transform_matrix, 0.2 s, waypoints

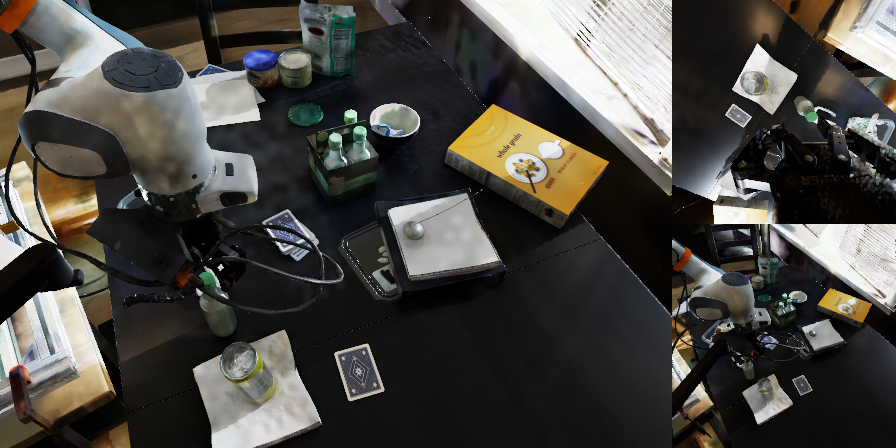R 323 -306 217, -2 -2 -100, -41 91 -1, 60. Camera 265 -736 844, 33 52 -79, 84 -54 -1
matrix: -0.911 -0.411 -0.021 0.323 -0.411 0.911 -0.021 -0.306 0.028 -0.010 -1.000 0.217; gripper: 0.060

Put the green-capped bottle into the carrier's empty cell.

matrix: -0.944 -0.331 -0.010 0.316 -0.331 0.944 -0.017 -0.284 0.015 -0.013 -1.000 0.219
